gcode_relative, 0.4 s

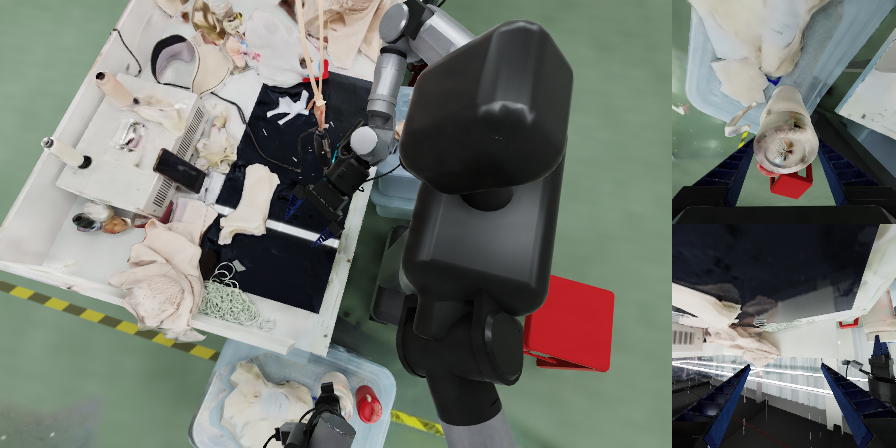R 314 51 130, 43 75 -50, -87 50 0, 102. L 109 455 69, 0 0 -100, 43 -90 0, 84. Camera 171 211 962, 7 -24 -97, -96 -28 0

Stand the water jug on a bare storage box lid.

T1 G91 G1 X0.0 Y0.0 Z0.0 A0.0 B0.0 C0.0 S103.4
T2 G91 G1 X0.7 Y-0.4 Z-6.0 A0.0 B0.0 C0.0 S44.7
